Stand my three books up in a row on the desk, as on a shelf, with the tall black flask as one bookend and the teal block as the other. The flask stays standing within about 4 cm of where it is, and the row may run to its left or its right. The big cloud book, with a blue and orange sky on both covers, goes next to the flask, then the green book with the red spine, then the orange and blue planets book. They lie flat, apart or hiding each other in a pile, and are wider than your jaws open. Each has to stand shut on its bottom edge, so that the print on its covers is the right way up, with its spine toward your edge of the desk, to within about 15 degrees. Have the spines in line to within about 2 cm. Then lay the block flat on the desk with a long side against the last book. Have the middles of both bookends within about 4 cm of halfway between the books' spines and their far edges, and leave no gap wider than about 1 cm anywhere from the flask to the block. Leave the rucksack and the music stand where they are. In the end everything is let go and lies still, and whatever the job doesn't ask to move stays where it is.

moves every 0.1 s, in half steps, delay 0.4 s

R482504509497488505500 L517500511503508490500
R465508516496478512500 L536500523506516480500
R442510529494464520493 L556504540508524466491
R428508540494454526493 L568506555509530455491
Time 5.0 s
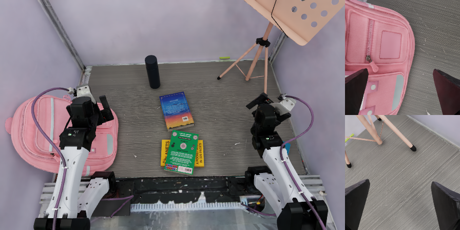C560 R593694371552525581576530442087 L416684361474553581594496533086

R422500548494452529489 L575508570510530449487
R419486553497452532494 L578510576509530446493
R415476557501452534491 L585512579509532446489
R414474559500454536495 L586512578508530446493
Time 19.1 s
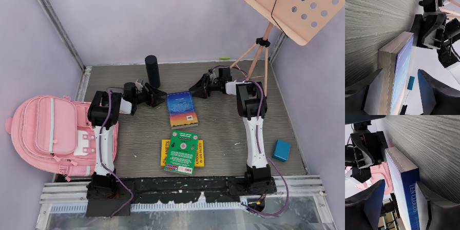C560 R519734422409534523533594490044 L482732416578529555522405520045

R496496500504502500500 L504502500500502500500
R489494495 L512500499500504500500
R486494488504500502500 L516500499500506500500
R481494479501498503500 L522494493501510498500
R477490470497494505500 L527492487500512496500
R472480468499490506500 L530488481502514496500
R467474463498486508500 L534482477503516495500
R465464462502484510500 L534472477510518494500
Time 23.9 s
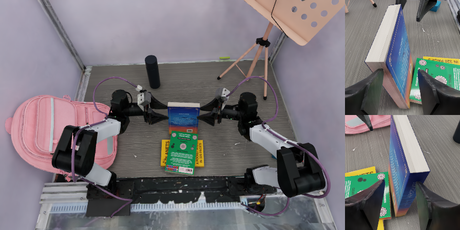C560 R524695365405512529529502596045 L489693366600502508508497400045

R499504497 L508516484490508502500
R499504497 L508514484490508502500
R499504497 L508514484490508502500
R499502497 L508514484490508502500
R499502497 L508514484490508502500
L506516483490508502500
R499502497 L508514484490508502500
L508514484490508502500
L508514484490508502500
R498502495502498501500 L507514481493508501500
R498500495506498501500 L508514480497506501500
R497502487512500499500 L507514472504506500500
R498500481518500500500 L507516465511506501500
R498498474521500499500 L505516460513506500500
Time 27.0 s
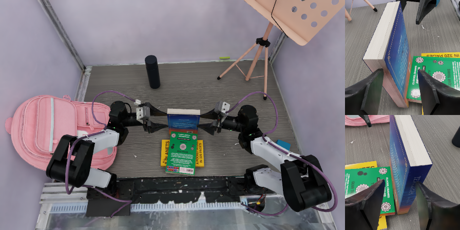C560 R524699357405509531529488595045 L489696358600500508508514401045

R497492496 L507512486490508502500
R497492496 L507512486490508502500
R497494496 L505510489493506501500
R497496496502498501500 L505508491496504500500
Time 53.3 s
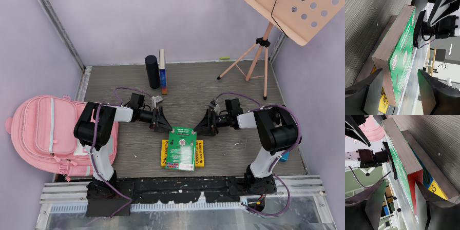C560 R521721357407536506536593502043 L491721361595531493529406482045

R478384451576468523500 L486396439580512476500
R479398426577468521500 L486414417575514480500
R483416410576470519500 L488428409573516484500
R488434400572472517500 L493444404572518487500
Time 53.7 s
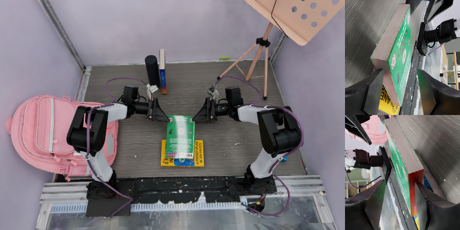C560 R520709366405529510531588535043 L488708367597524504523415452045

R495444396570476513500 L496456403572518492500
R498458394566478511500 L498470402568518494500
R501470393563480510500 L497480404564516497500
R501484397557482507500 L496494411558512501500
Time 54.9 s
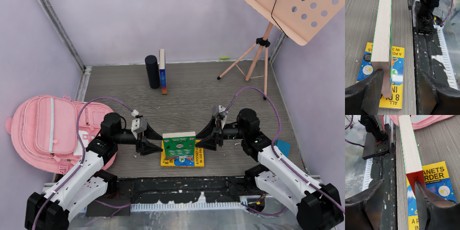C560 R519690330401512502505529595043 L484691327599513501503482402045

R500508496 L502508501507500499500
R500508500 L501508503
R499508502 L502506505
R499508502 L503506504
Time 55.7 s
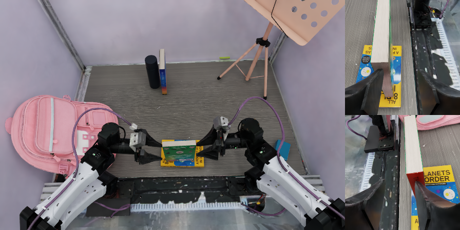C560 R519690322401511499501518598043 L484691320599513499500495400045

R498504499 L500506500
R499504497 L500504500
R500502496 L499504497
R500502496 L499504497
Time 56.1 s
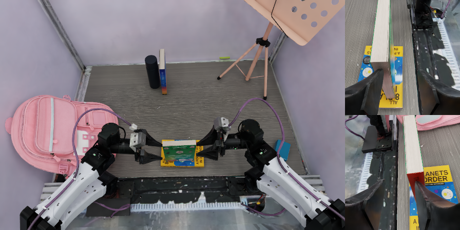C560 R519691323401510501502516599043 L484691321599512500500496400045

R500502496 L499504497
R500502496 L499504497
R500502496 L499504497
R500502496 L500504496
R500502496 L499504497
R500502496 L500504496
R501502494 L499504493
R506506492499494497500 L492510489496506503500
R513508488499494497500 L484518483495508504500
R523516494505494494500 L467524476492508512500
R532524503510496489500 L449532467487510520500
R531530523523500482506 L434516466486506531500
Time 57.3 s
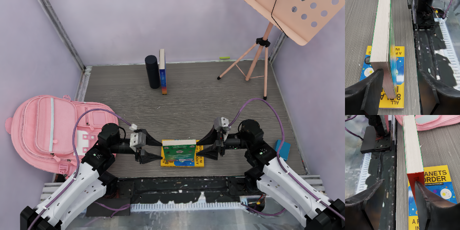C560 R519691323400510501503516599043 L484692321599512500501497400045

R524530537534500477506 L427490463489506539500
R511520539537498476509 L431464469492508541500
R507512544536498478505 L434462471492508543500
R503504538528502485500 L450466483492504534500
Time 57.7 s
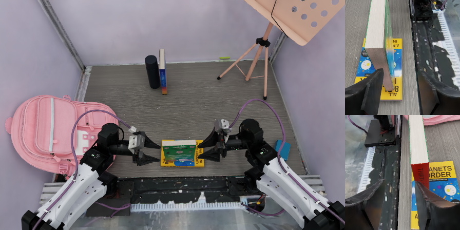C560 R522695322401514497499515599043 L479696320598520500500497400045

R502492530521504490500 L465466493495498522500
R504486527516506495500 L478478491495498513500
R504482522515506497500 L485486490495496506500
R504482522513508497500 L488492489494496504500
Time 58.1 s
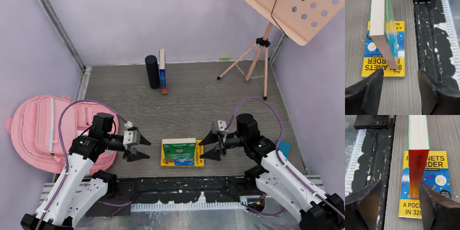C560 R522699325403524495496506600052 L472688321594535499500500400045

R503484520510508498500 L489494490492496503500
R503482520510508498500 L490492493493496501500
R503484520510508498500 L492490494495496502500
R503488513507506499500 L494490495496496500500
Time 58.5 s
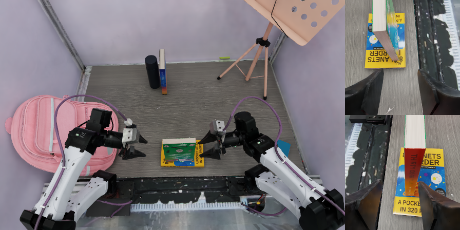C560 R522700326404526494495503600052 L470686322591542499499501400045

R503496508 L496492494
L498496495
L500498496
L501496498
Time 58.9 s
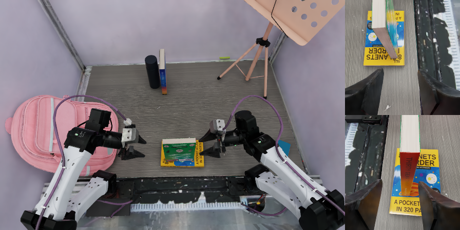C560 R522698328404527497497499600052 L469686321591542500500499400045

L503496499
hold
hold
hold
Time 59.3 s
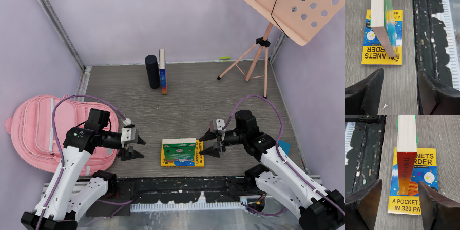C560 R523698328404528498498499600052 L468685321590543500501498400045

hold
hold
R492496512504504502500
R482494527505510503500
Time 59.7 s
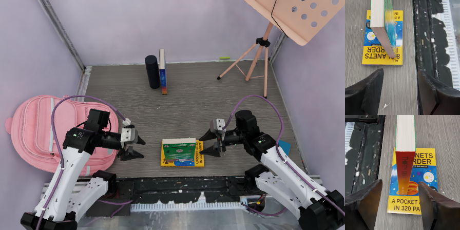C560 R523698329404528499499499600052 L468685320590543500501498400045

R464496531506512505500
R447498529504514505500
R437508513498508504500
R437518504496506500500
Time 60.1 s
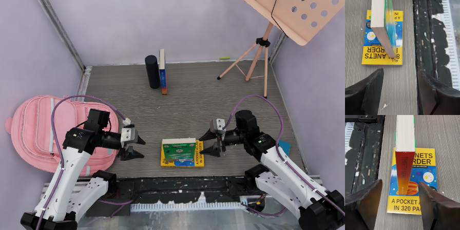C560 R523698329404528500499498600052 L468685320590543500502498400045

R453520499496504500460
R466518496496502498460
R482516495496502498460
R492514498498502499480
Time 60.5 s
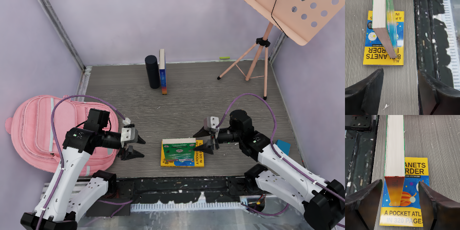C560 R515696331403526502501495600052 L468685321591542501502498400045

R496514498498500499480
R496514498498500499480
R496516498
R497516496
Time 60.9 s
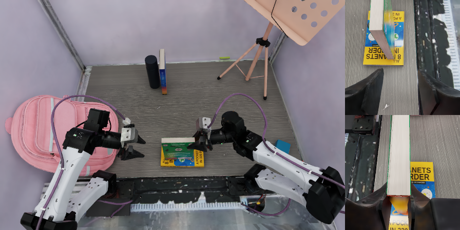C560 R511698330404527501500499600020 L468685321591542501502498400045

R500516496497502496490
R501514494496502495490
R504502497493506492490
R505488503492510489490
R506470523493524487490
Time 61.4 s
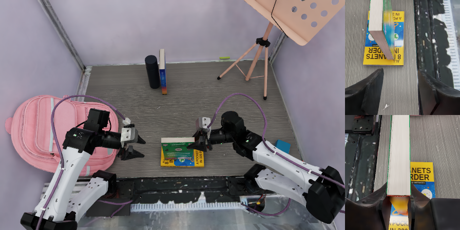C560 R510698331404527501500499600020 L468685321591542501502498400045

R506454541493536487490
R504444563497548489490 L499500502
R501436577500556491490 L500498504
R497432586505558496490 L507494522504494497500
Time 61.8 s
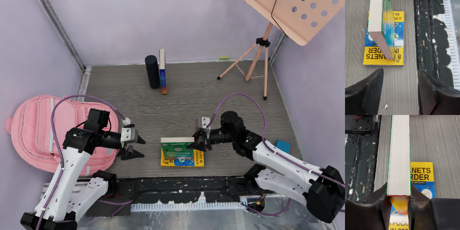C560 R510697331404529502502500600020 L468685321591542501502498400045

R493426588507560499490 L514490539505488494500
R491426592510560503490 L524504566511480488500
R492424595511560505490 L533524584511474483500
R490422598512560508490 L531556576506474488500
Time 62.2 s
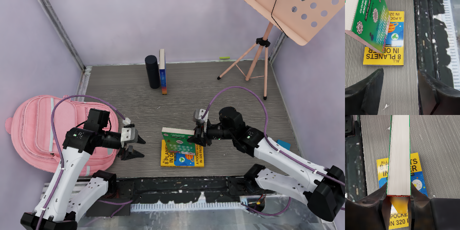C560 R511694338410538520523503597020 L468685321591542501502498400045

R490420603515560510490 L528570568505476491500
R488420602516560513490 L517556547504484497500
R487420604519560516490 L507540530502488501500
R488420606520562517490 L502514521504492502500
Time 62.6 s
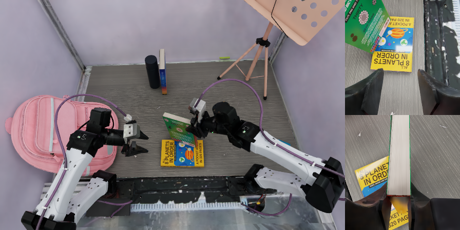C560 R511692348421545542547500588020 L472688327593537507508499400045

R486416607523562521490 L499510515503494504500
R485412609527562523490 L498512513503494504500
R485410609529562526490 L497512510502494505500
R485414609531562527490 L497512510502494505500
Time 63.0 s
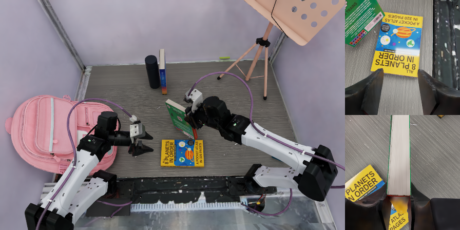C560 R510691360437549560568497573020 L474696331593535511513497401045

R487416608533564528490 L497512510502494505500
R487420605534564526490 L497510510501494503500
R488422602536564527490 L496508507
R486424603536560527490 L497502505
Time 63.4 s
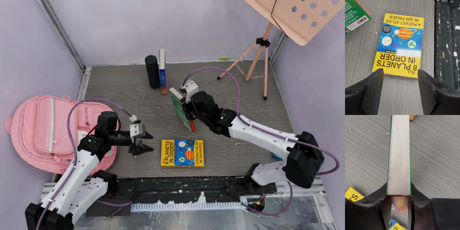C560 R509692372456549576584493553020 L475696332593534511513497401045

R486428603536558527490
R482440610534548526490
R480450618532542525490
R486456603527530523490
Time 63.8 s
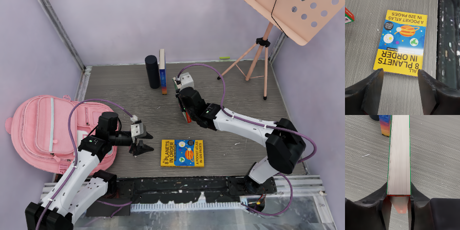C560 R507694385477543587595489530020 L474698332592536513515497401045

R498454591521524520490
R507440562521518520490
R503426542522514518490
R502428528520512517490
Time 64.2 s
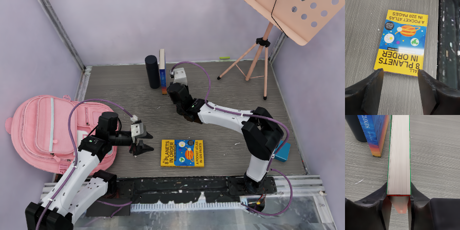C560 R502697398492537592599490513020 L474698333592536514516498401045

R497428523520510517490
R497430523520510517490
R499430524520510517490
R498434521519510516490
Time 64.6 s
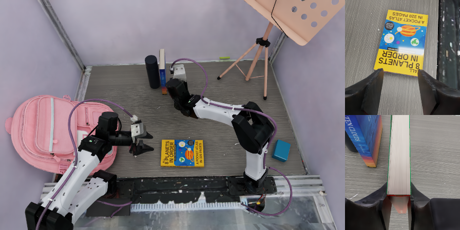C560 R502700404496537593599490508020 L474698333592536514516498401045

R501448516514508512490
R503468508507504508490
R505488503
R505498498
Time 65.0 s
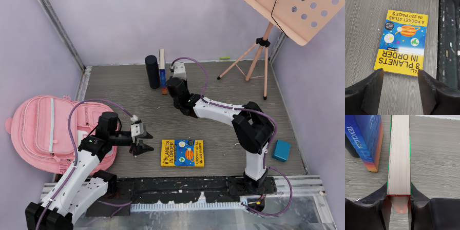C560 R501695406497532595600494506020 L474698333592536514516498401045

R504498497
R500498496
R499498493
R499498493
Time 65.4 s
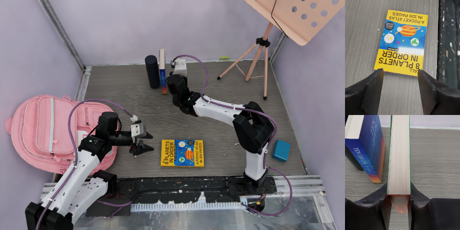C560 R502692408498528596600497503020 L474698333592536514516498401045

R498498495
R500498496
R500500496
R498502495
R497504496
R497508496
R499508497
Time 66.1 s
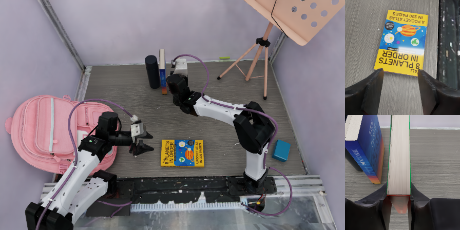C560 R502691408499528596600497502020 L474698333592536514516498401045

R498508499
R498506499
R500506500
R501506498
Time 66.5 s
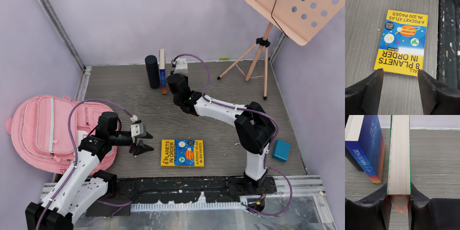C560 R502691408498528596600497503020 L474698333592536514516497401045

R495508509
R492508520499498497490
R483508550
R476508578497498496490
R471510600
R471520604496498494490
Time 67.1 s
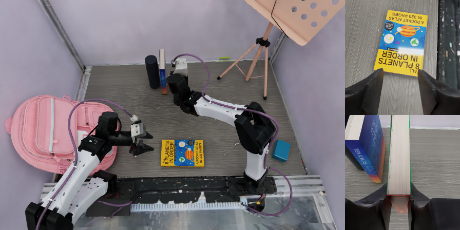C560 R502691408497528596600498504020 L474698333592536513515497401045

R476532595496498494490
R477536589498498495490
R481540573
R482542561502500496490
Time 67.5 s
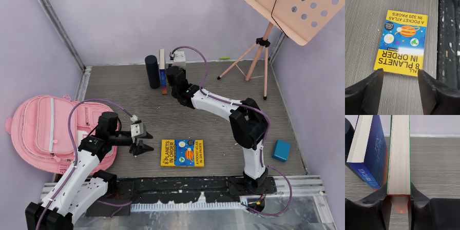C560 R499688419497527596600500503020 L474698333592536513515497401045

R488544541
R492544529
R493540523
R494538521
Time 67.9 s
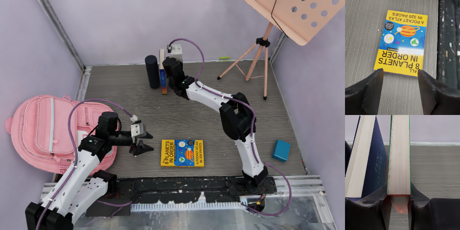C560 R496692430497528596600499503020 L474698333592536514515497401045

R497542519
R499552515502500496490
R501556512
R501552512496500494490
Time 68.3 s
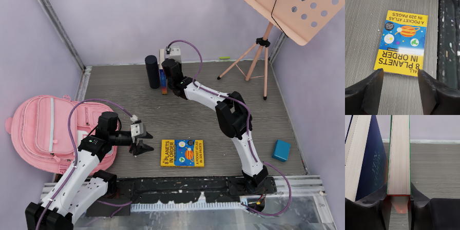C560 R496696432498529596600498503020 L474698333592536514515498401045

R501544512498500495514
R501536512498500495509
R501536512500500496517
R504544509495500493508
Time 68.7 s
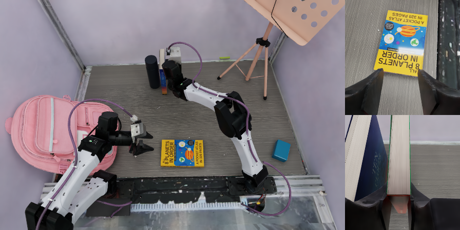C560 R495698432497527596600499503020 L474698333592536514515497401045

R505550507492500489507
R506554505490500488500
R504550502491500491500
R500536500492500494500
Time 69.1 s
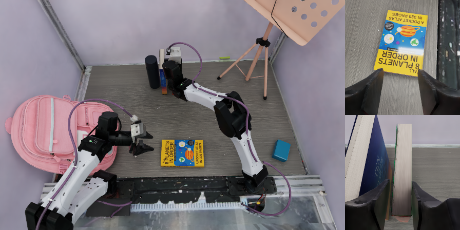C560 R495696433497524597600502503033 L474698333592536513515497401045

R499516497
hold
R499496497
R499496497
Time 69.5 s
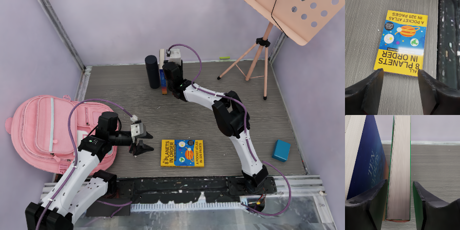C560 R495703434498527596600498503037 L474698333592536513515497401045

R498494499
R498492499
R497490501
R497490501
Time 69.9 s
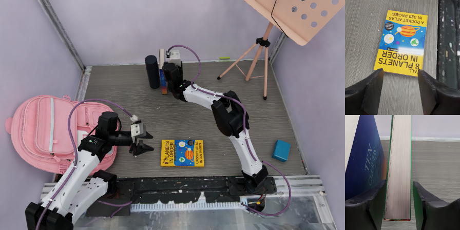C560 R496704434498529596600497503037 L474698333592536513515497401045

R497490501
R497492501
R498494499
R498494499
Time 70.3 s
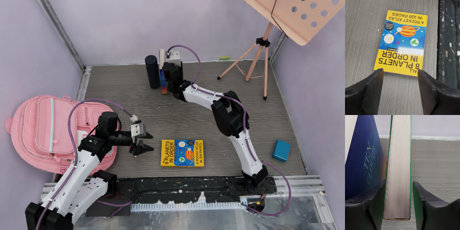C560 R496704433498529596600496503037 L474698333592536513515497401045

R498494499
R498494499
R498494499
R498494499
R498494499
R500496500
R500496500
R500496500
R500494496 L500506500488492505500
R500492491504500502500 L498512499479484510500
R501490476 L499516497465476516500
R504488462504502502500 L499522497456468520500
R507488438 L503524495450464524500
R501482424502500501500 L503526495450460524500
R500488412495492497500 L505526496451456525500
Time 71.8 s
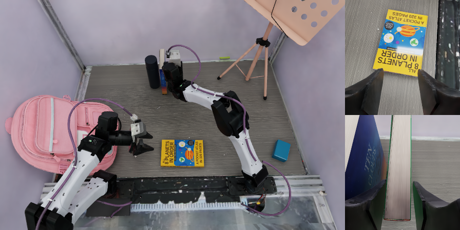C560 R496704434498529596600497503037 L474698332592537515518494402045

R504496410486486493500 L504524497454454524500
R513512408475476487500 L505524498457450523500
R516530403464466482500 L506524501460446522500
R517546396457458478500 L506524501462444521500
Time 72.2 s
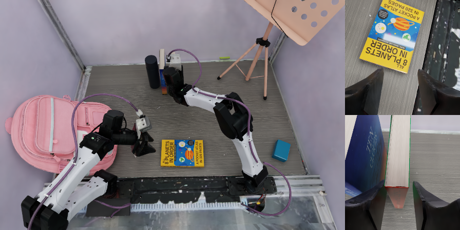C560 R496704426497530595600497505037 L476699331586548516530476408045

R516552394454456476500 L508524502466440518500
R518554395451454477500 L509520505469438516500
R521556394451454477500 L511520505473436513500
R521554394450454479500 L513520509477432511500
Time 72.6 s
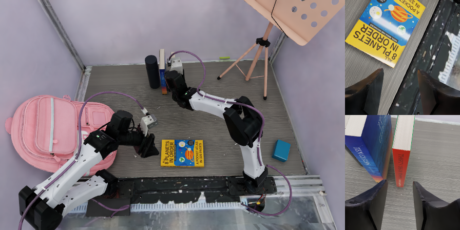C560 R497701412486540591598495517037 L478702328577561518550460424045

R522554396449456481500 L515520510480430508500
R523550402447458484505 L517520511485428503500
R524548405446458486505 L518522514487426500500
R521538407447458489500 L520524514492426494500
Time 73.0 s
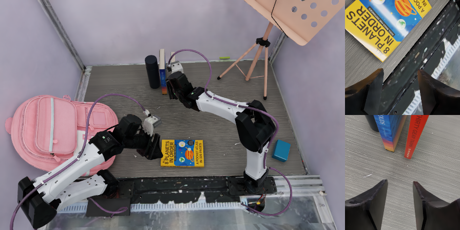C560 R497702401473555579593495536037 L480705325568569524567454441045

R513522412449460494500 L520530514496424491500
R508510419451460500500 L520536514498426486500
R505512420450462501500 L520534517501424480500
R504518421447462502500 L521532520505426473500
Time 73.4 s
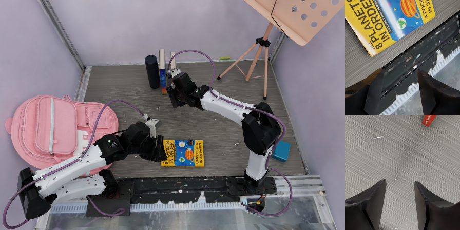C560 R500707389463572559585500553041 L484707323559574532580452465045

R503528420445464503500 L523528521507426468500
R501538424442464504500 L524528519509432460500
R501548424440466503500 L527526518511434456500
R499546428436468506500 L525538513512446459500
